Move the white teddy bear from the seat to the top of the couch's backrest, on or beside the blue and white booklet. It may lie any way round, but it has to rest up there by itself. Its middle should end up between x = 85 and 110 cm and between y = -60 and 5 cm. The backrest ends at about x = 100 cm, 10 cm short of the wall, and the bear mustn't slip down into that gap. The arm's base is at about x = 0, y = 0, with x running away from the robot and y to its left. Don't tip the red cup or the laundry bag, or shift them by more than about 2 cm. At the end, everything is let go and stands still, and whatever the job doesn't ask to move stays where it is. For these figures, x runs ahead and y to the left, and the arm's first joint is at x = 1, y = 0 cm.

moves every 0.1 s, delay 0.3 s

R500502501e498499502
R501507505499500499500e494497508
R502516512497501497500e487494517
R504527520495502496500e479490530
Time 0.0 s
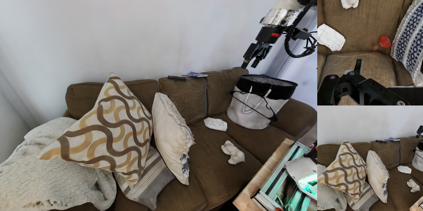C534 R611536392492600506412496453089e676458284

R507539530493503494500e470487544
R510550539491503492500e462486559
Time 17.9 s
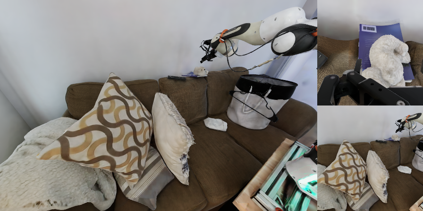C534 R609560532472572564585487551089e639498376

R500502502
R500503502
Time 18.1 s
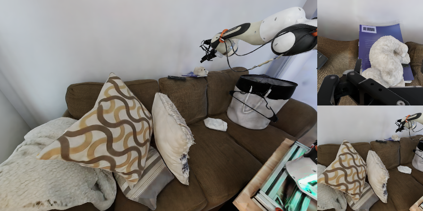C534 R609559532472572564585487551089e639498376

R500502502
R500502501
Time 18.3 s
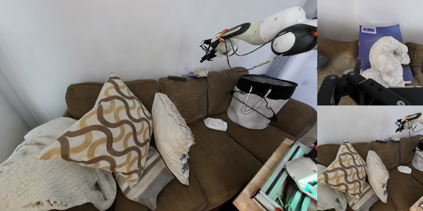C534 R609559532472572564585487551089e639499376

hold
hold
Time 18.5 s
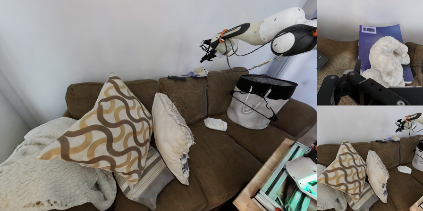C534 R609560532472572564585487551089e639499376

hold
hold
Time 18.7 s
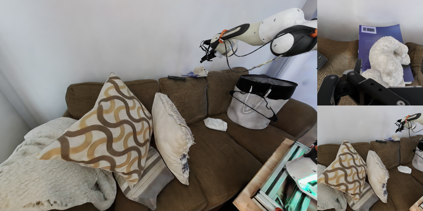C534 R609560532472572564585486552089e639499376

hold
hold
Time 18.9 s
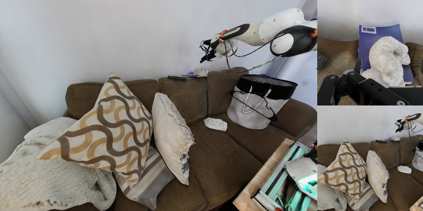C534 R609560533472572564585486551089e639499376

hold
hold
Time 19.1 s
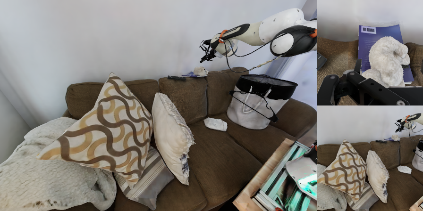C534 R609560533472572564585486551089e639499376

hold
hold
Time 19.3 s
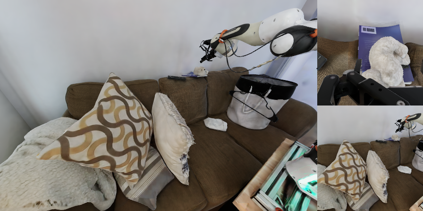C534 R609560533472572564585486551089e639499377

hold
hold
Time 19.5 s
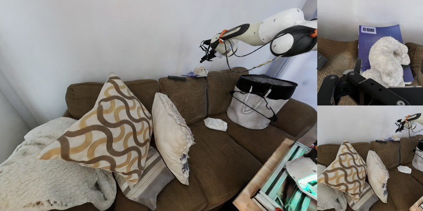C534 R609560533472572564585486551089e639499377

hold
hold
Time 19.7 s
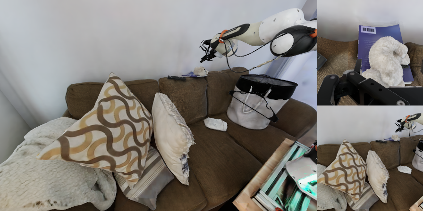C534 R609560533473572564585486551089e639499377

hold
hold
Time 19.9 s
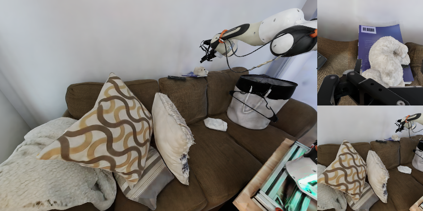C534 R609560533472572564585486551089e639499377

done
